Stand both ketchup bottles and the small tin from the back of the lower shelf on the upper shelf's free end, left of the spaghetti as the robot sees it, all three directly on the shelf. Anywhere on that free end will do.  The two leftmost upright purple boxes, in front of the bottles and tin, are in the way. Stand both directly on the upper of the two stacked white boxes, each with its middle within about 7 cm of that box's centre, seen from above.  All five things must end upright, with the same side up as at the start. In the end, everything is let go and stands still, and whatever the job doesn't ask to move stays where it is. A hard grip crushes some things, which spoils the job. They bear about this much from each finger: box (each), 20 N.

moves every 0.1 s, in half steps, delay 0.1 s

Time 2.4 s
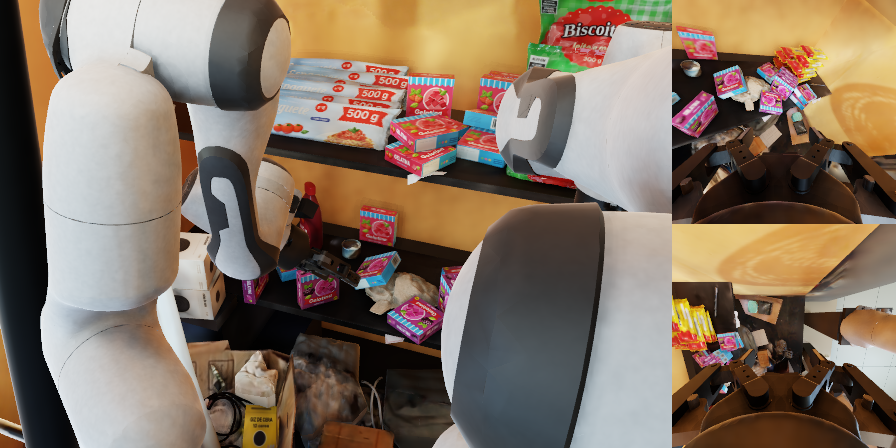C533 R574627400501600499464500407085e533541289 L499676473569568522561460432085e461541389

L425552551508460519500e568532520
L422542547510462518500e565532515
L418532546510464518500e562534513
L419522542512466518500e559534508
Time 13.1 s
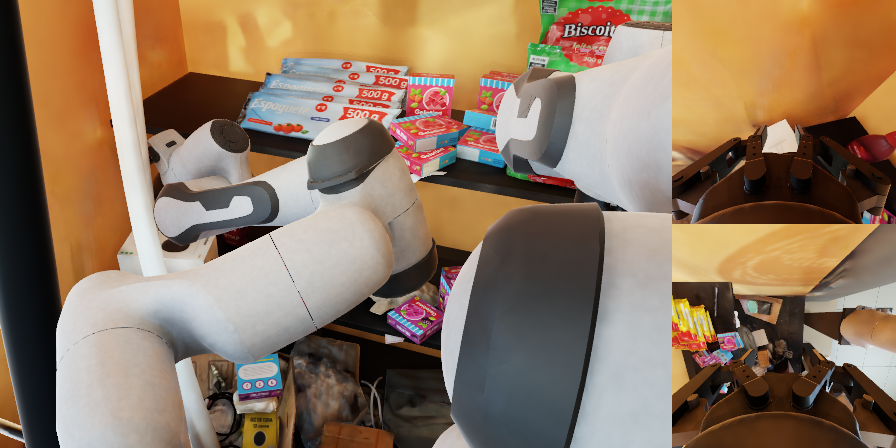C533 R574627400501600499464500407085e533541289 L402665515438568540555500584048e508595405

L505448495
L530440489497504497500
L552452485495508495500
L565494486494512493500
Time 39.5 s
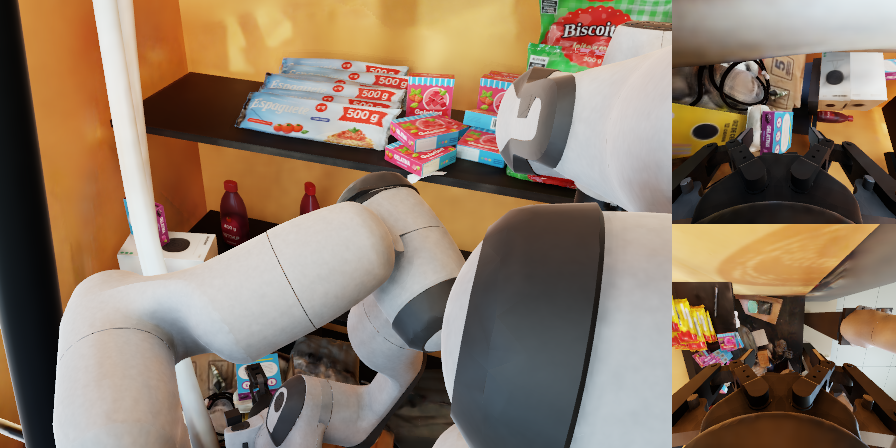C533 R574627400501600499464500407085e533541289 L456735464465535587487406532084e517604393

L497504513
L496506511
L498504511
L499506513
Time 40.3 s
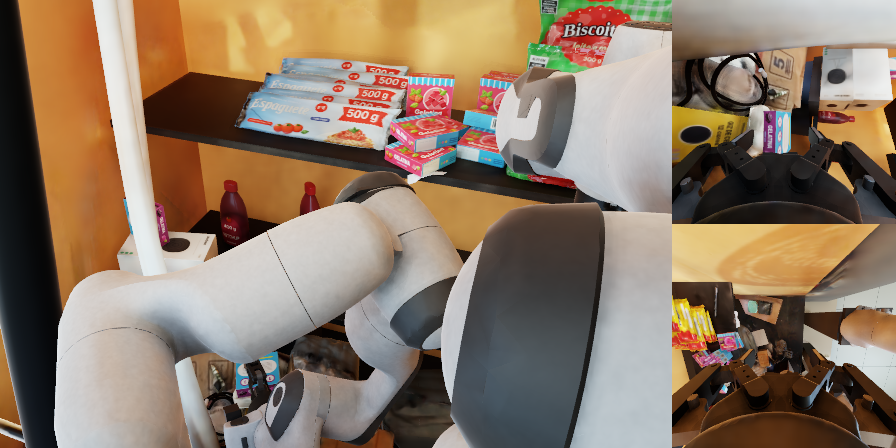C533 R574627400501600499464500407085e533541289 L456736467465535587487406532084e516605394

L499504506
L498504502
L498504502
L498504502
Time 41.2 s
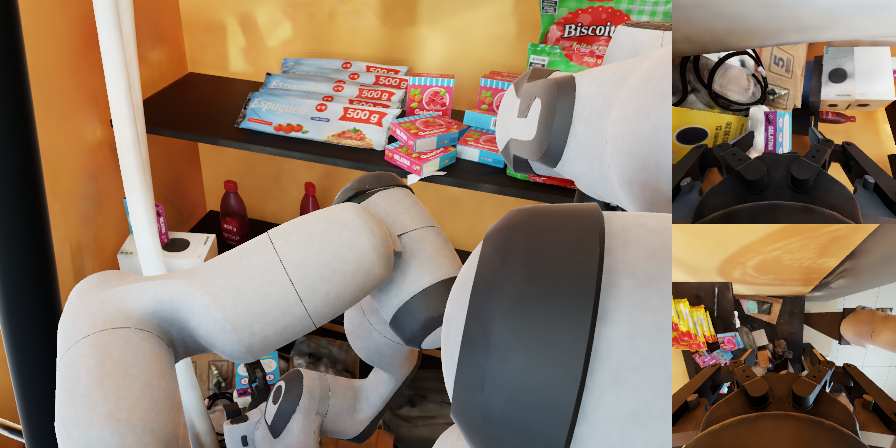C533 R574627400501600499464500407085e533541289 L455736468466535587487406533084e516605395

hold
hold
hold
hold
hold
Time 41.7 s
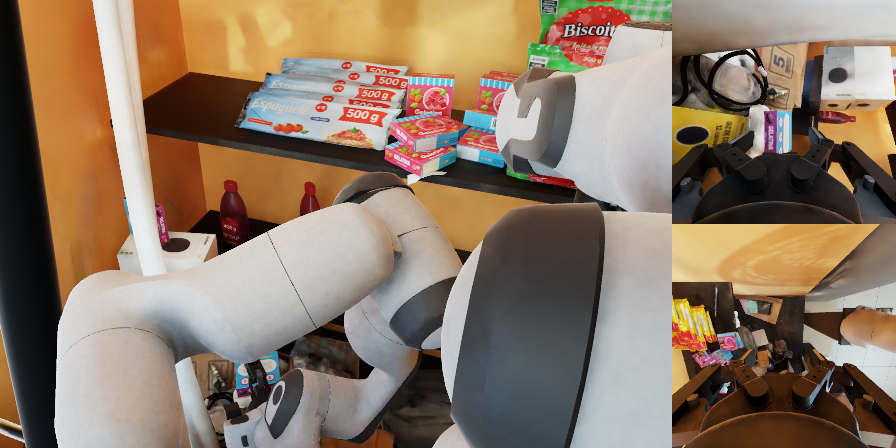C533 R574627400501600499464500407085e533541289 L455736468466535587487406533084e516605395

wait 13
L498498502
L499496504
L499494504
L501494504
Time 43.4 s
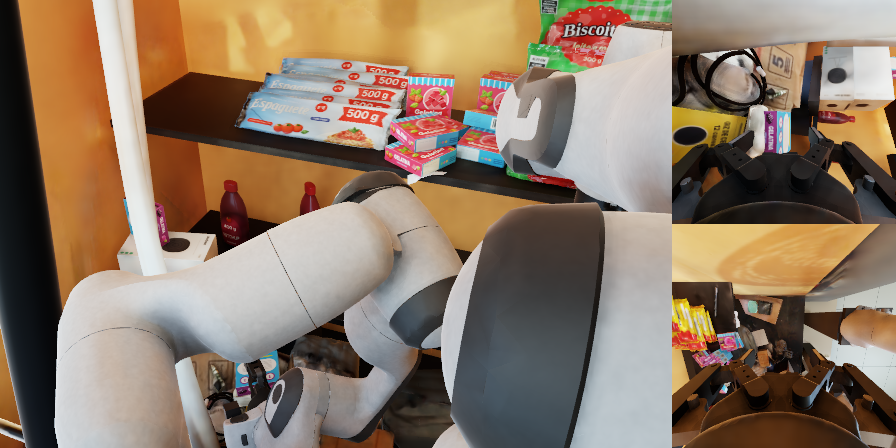C533 R574627400501600499464500407085e533541289 L455736469466535587487406532084e516605395

L501496504
L501496506
L499496506
L499496506
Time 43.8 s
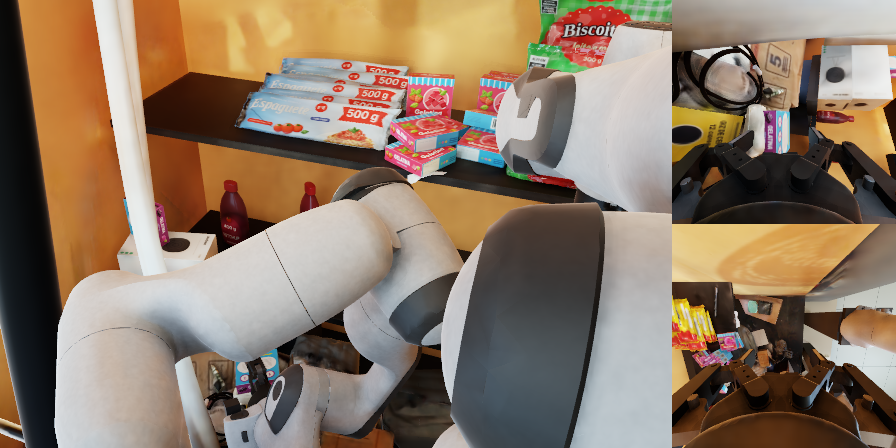C533 R574627400501600499464500407085e533541289 L455734470466535587487406532084e516604395

L499496506
L499496506
L499496506
L497496507
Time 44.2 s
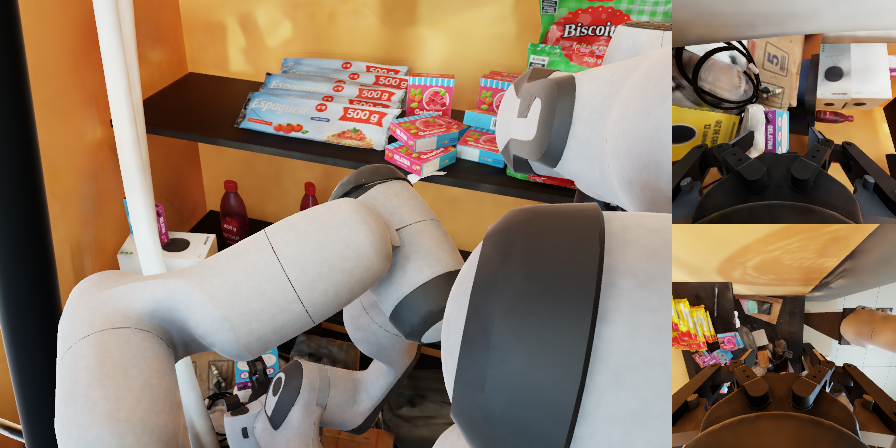C533 R574627400501600499464500407085e533541289 L455733471466535587487406532084e515603395

L497496507
L497496507498500498500
L499500504
hold
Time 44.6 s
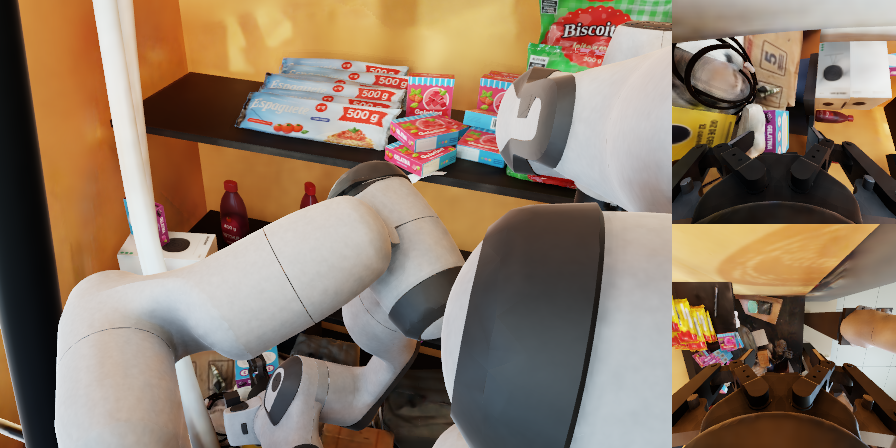C533 R574627400501600499464500407085e533541289 L455733472466535587487406533084e515602395

hold
hold
hold
hold
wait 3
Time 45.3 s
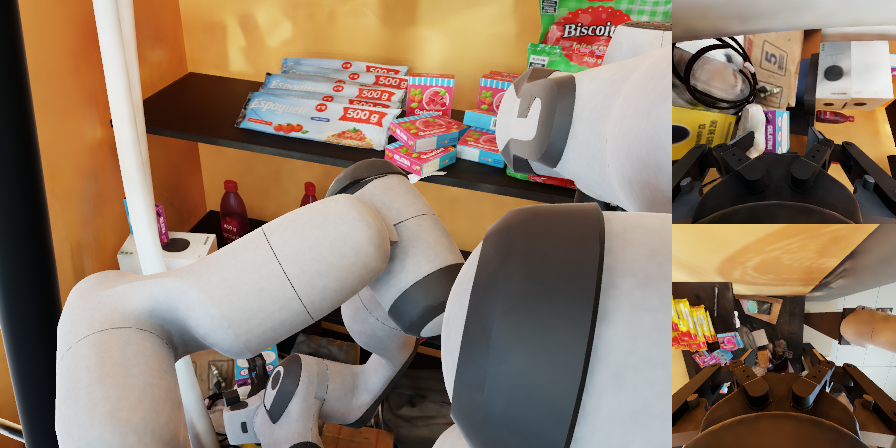C533 R574627400501600499464500407085e533541289 L455733472466536587487407533084e515602396

hold
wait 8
L499502496
L501504494
L500506492502500502500
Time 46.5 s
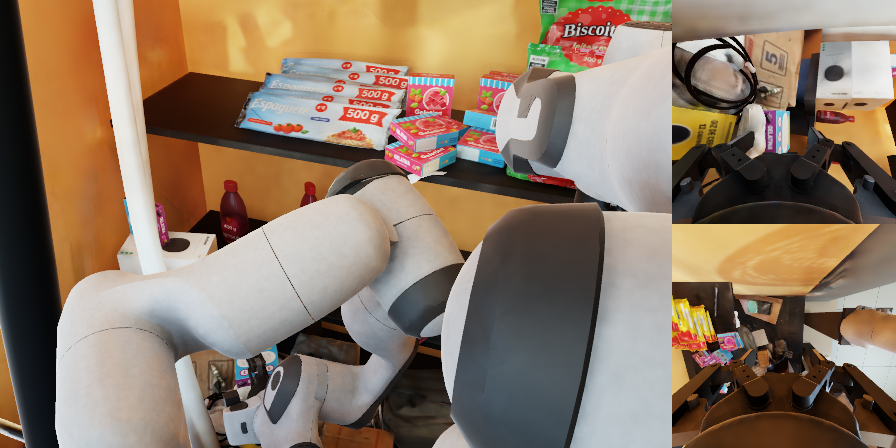C533 R574627400501600499464500407085e533541289 L455733471466536587487407533084e515602396

L500506492
L502506491
L502504491
L502502491
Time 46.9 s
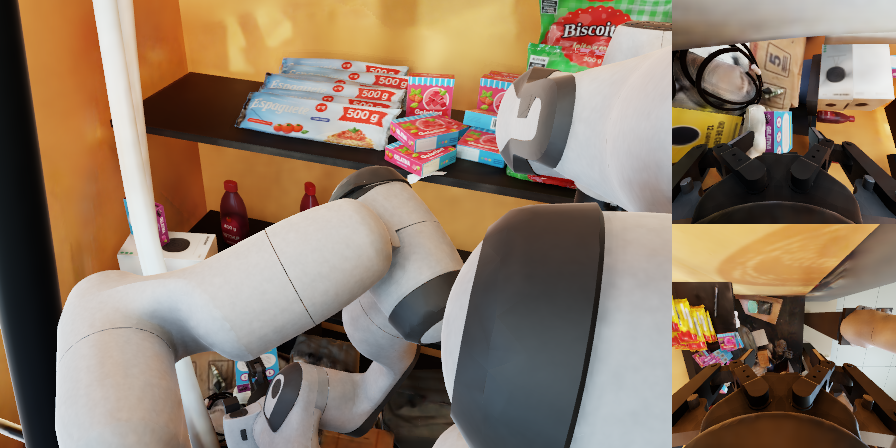C533 R574627400501600499464500407085e533541289 L455735470466535587487406533084e515604395

L500502492
L500502492
L500502492
L502502491
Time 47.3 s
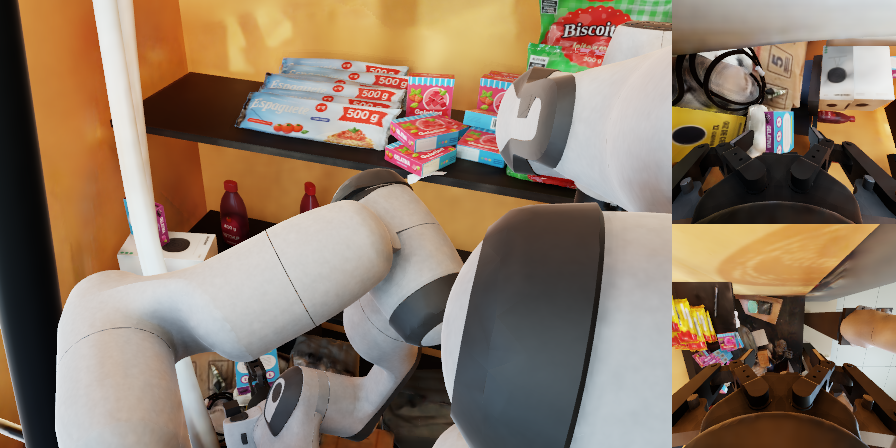C533 R574627400501600499464500407085e533541289 L455736468466535587487406533084e516605395

L502502491
L501498487
L502494481
L504492479
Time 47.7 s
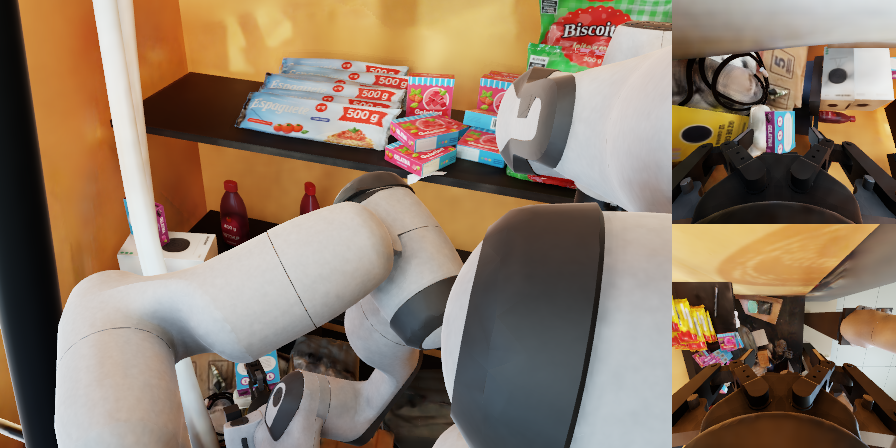C533 R574627400501600499464500407085e533541289 L456736467466535587487406533084e516605394

L506490478498500500500
L501486485493504504500
L498482490488506509500
L497478495488508511500
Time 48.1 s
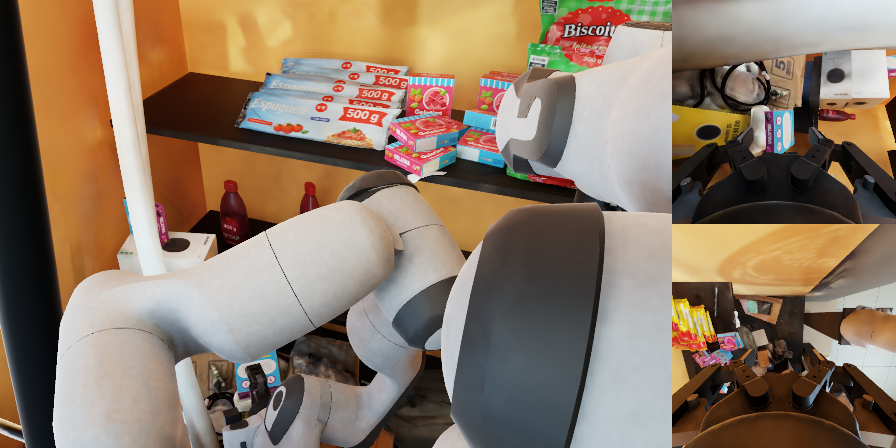C533 R574627400501600499464500407085e533541289 L456735463467537587490407536084e517603392

L499480496488508513500
L500482492490510512500
L498482492490510510500
L499486496488510513500
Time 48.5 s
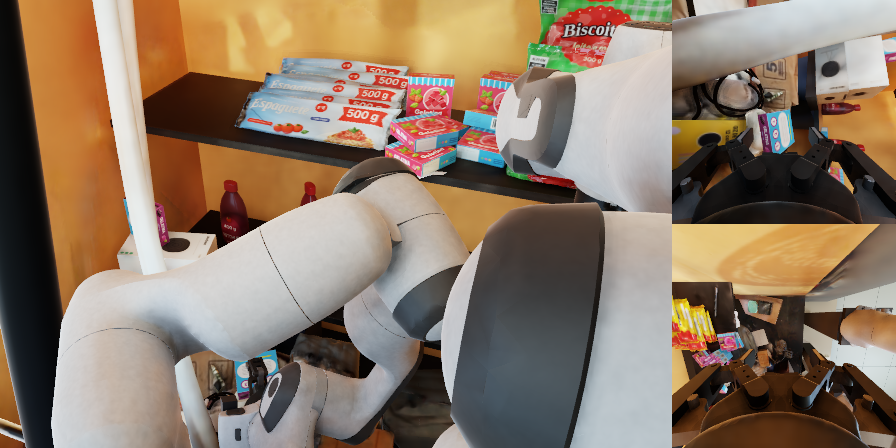C533 R574627400501600499464500407085e533541289 L456732463470541586501410543084e516598391

L496488501489510515500
L497492505491510514500
L497492503489512515500
L498492500489512515500
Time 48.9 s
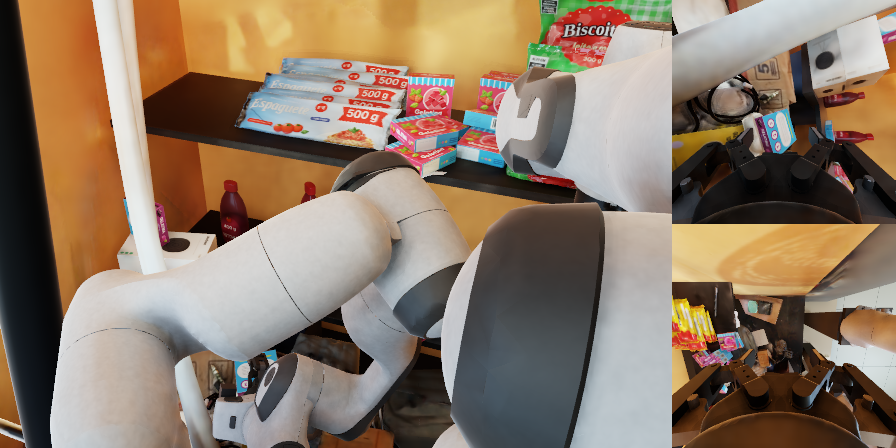C533 R574627400501600499464500407085e533541289 L455730463473545585516415550084e516597390

L498490502490512512500
L498492500491512514500
L496492501491512514500
L498492500491512514500
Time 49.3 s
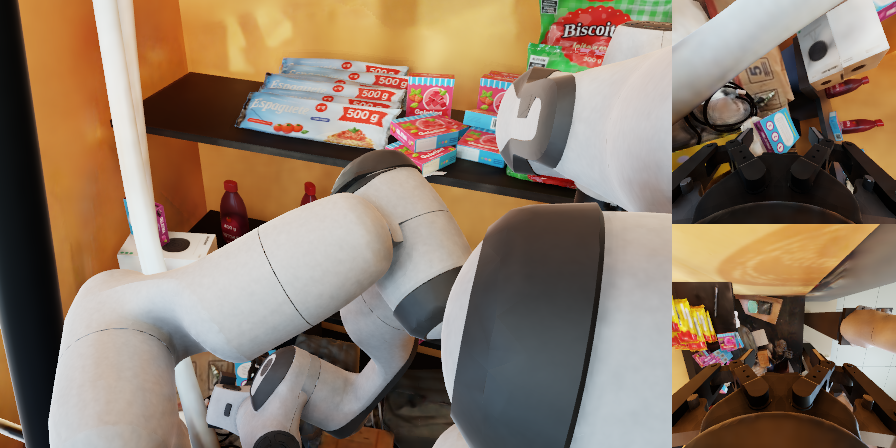C533 R574627400501600499464500407085e533541289 L454729464476548584529421553084e517596389

L498494500491512514500
L496494501491512514500
L498494500491512514500
L495496503491512514500
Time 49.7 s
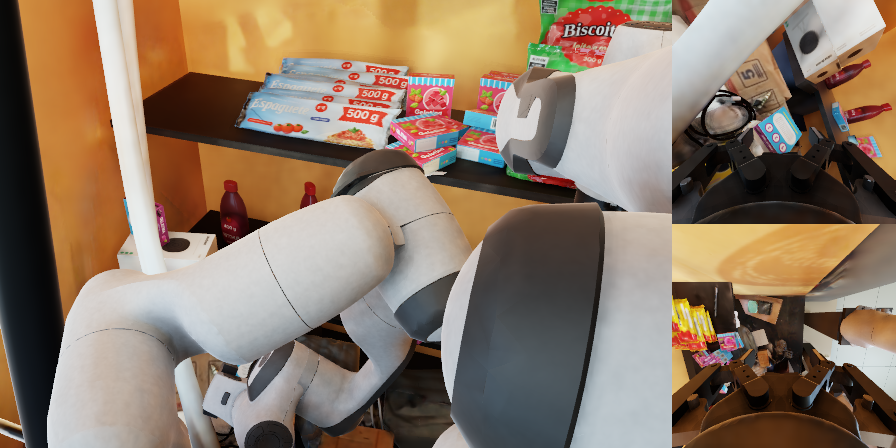C533 R574627400501600499464500407085e533541289 L454729465479551583542428555084e517596389

L495500505491514514500
L496502509491514514500
L496502509491512514500
L498502509491512516500
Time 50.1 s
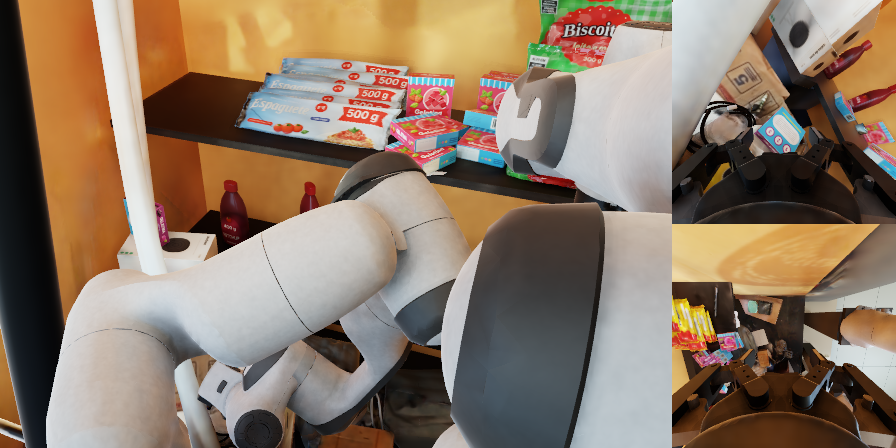C533 R574627400501600499464500407085e533541289 L453729467482554582555437554084e517597388

L495502507491514516500
L495502507493514514500
L493502508493512514500
L497500505495506507500
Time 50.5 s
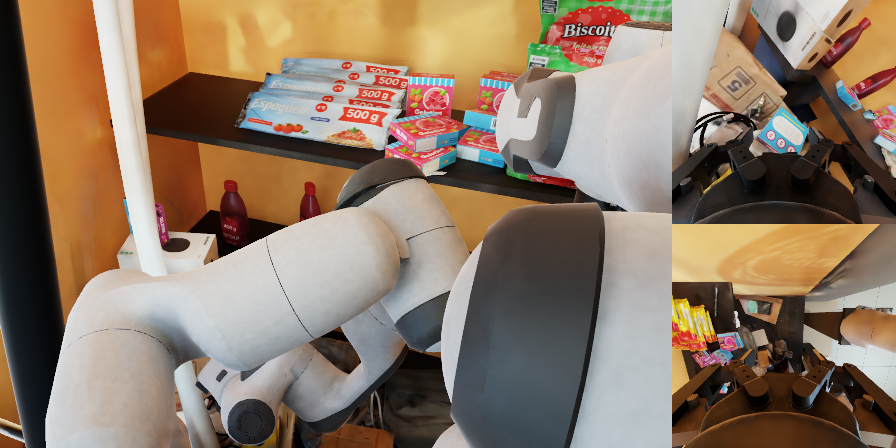C533 R574627400501600499464500407085e533541289 L452730468484557581566445552084e518599388

hold
L501498496
L499498496
L499496496
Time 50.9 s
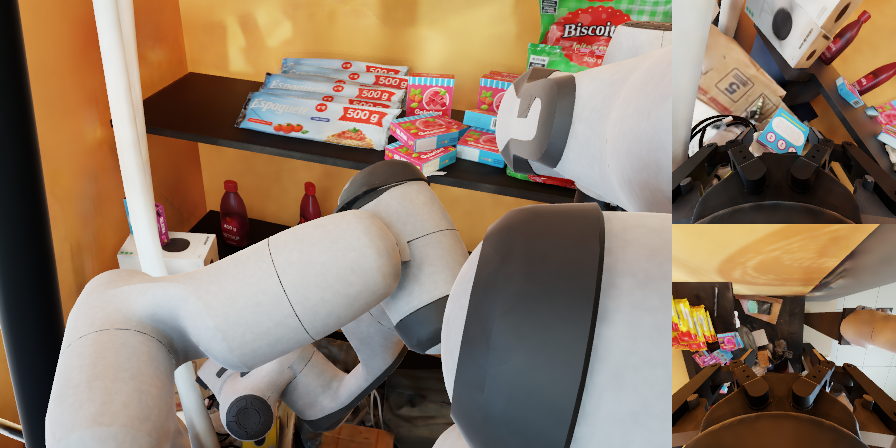C533 R574627400501600499464500407085e533541289 L452730469484557580568447551084e518599388

L502496498
hold
hold
hold
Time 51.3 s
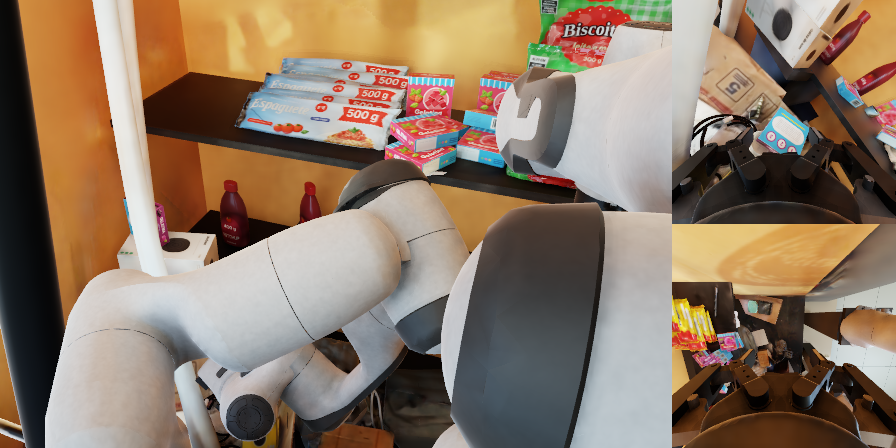C533 R574627400501600499464500407085e533541289 L452730469484558580568447551084e518599388

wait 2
L498506511
L494512520
L492516528
L490518529
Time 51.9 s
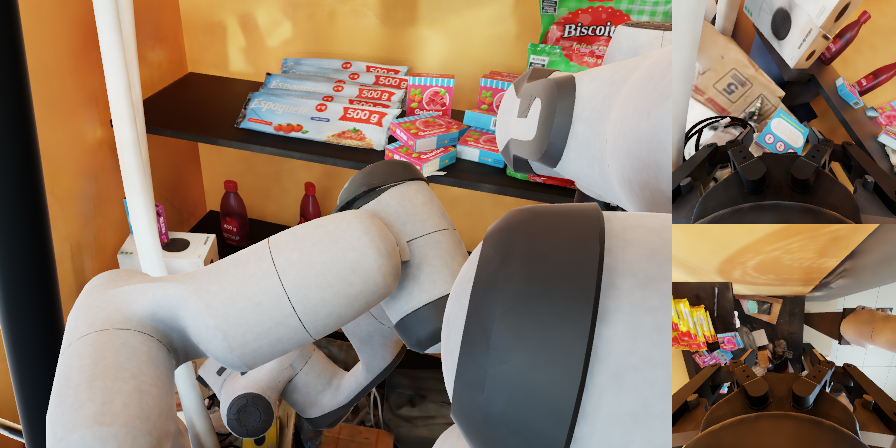C533 R574627400501600499464500407085e533541289 L452731471484557580568447551084e517600390

L493516526
L493518524
L496514517
L499512513
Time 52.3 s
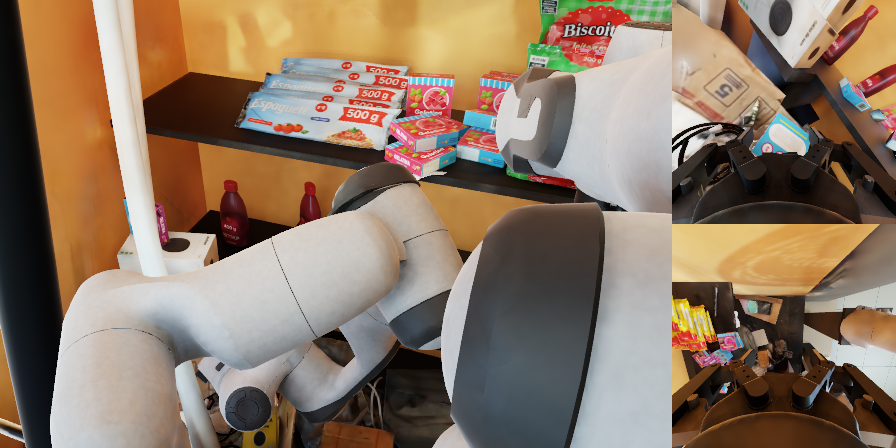C533 R574627400501600499464500407085e533541289 L450733476484557580568447551084e516603394

L502508508
L502510508
L500510510
L500510510
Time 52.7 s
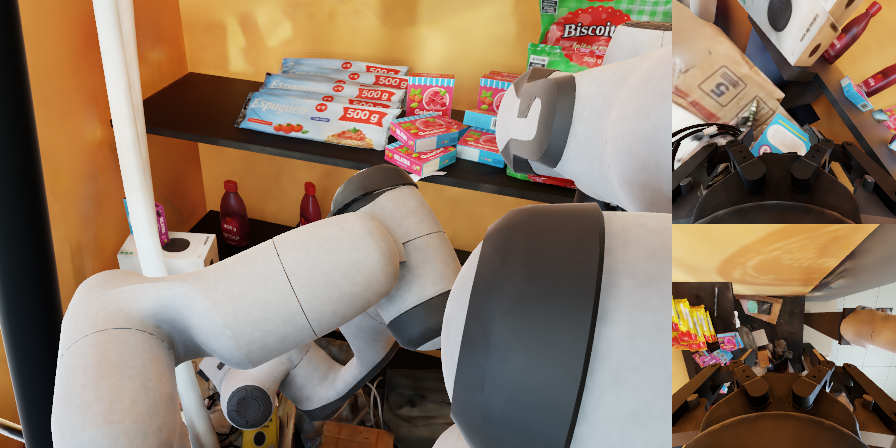C533 R574627400501600499464500407085e533541289 L451735478484557580568447551084e516605395

L504506507
L507504503
L509504502
L511502502
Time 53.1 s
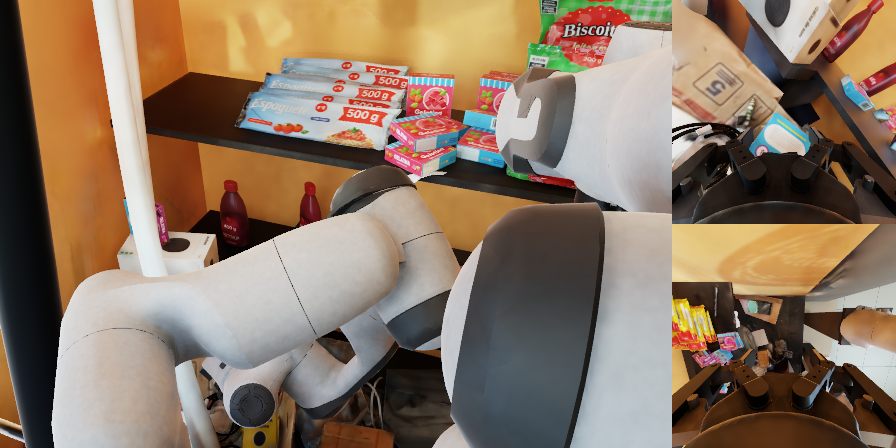C533 R574627400501600499464500407085e533541289 L452735479484558580567447551084e516605395

L511502504e497494505
L511502504e495492507
L511502502
L511502502
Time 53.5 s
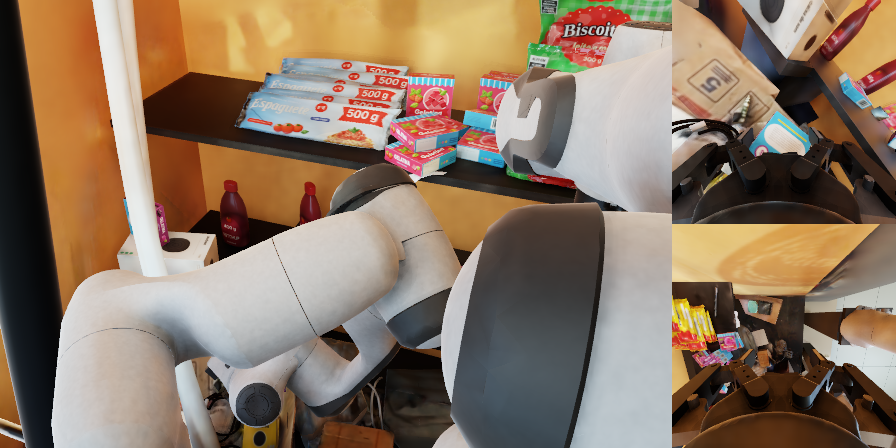C533 R574627400501600499464500407085e533541289 L454735480484557580568447551084e516604395

L511502502
L513502501
L506502501
L502502502
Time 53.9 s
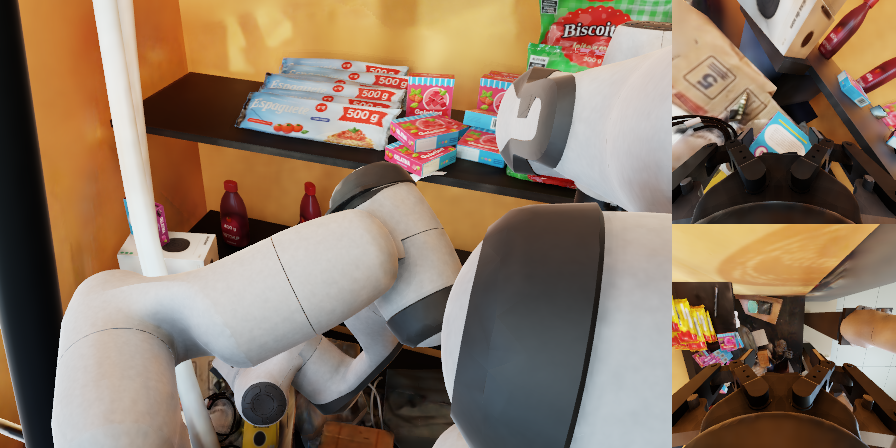C533 R574627400501600499464500407085e533541289 L456735480484557580568447552084e516604395

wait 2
L504502501
L506502501
L506502501
L508500500
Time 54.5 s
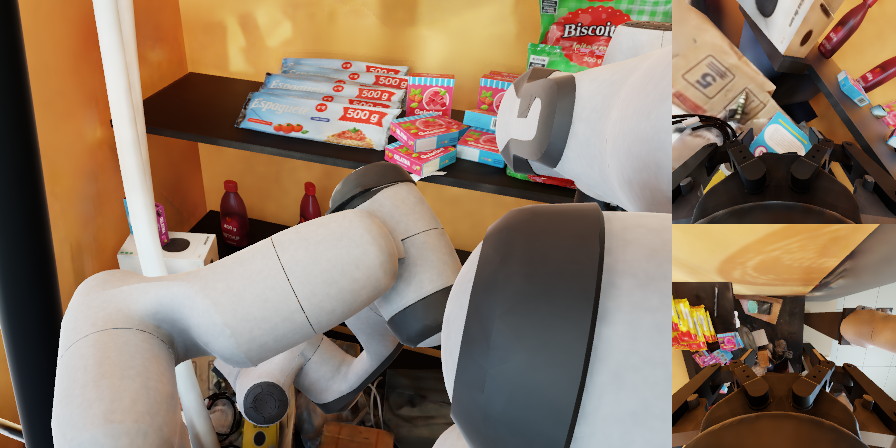C533 R574627400501600499464500407085e533541289 L457736480484558580568447552084e516604395

L508500500
L511500502
L511500502
L513500501
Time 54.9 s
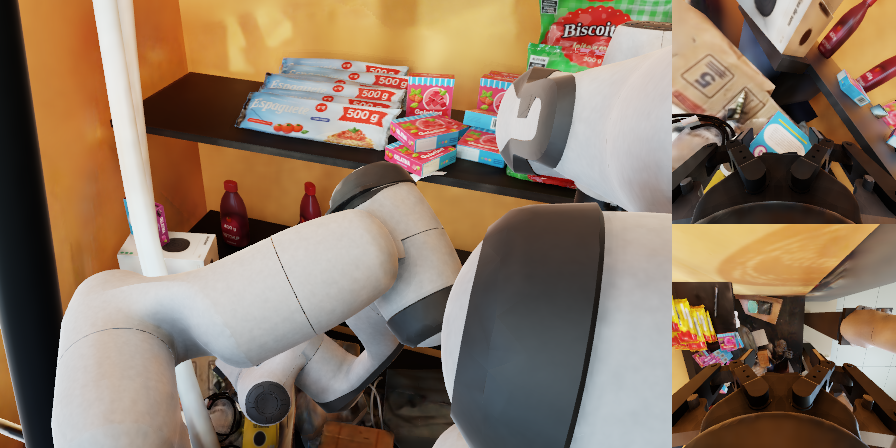C533 R574627400501600499464500407085e533541289 L457736480483558580568448552084e516604395

L512500499
L510500500
L510500500
L510500500
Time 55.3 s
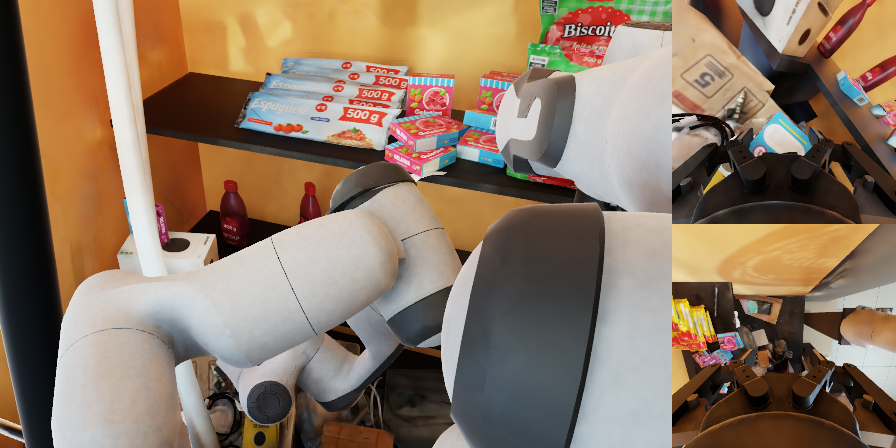C533 R574627400501600499464500407085e533541289 L457735480483557580568448552084e516604395

L508500500
L506500499
L506500499
L504500499
L504500499
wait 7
L500500498
L497498497
L494496493
L490494492
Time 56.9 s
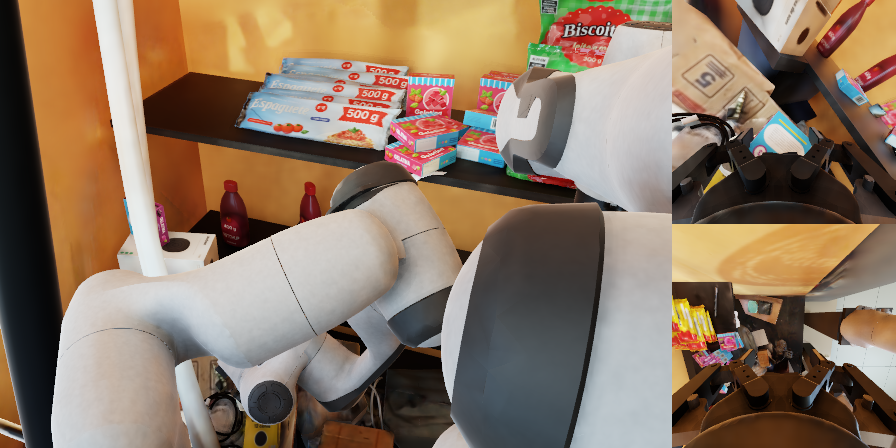C533 R574627400501600499464500407085e533541289 L458735480484557580568447552084e516603394

L493484485
L494476481504498499500
L495470477503496497500
L495470475503496497500
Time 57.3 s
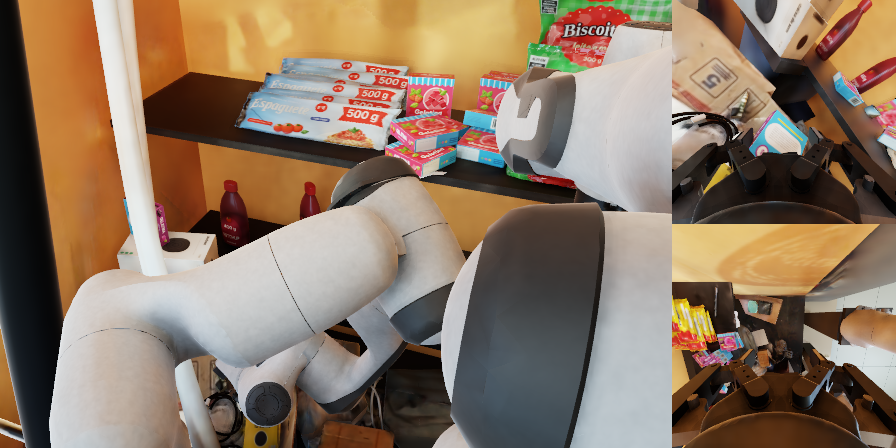C533 R574627400501600499464500407085e533541289 L458732477484557581567446551084e516600392

L495480478505494493500
L499486484508492490500
L499492484510494488500
L501492484509494486500
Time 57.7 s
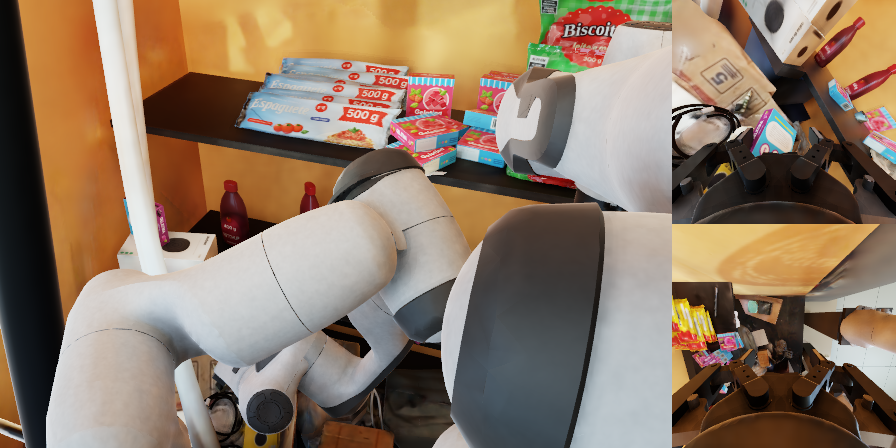C533 R574627400501600499464500407085e533541289 L459728473484555582560439552084e517596389

L502490481507492486500
L504492483507492486500
L507492484507494486500
L507494484509494486500
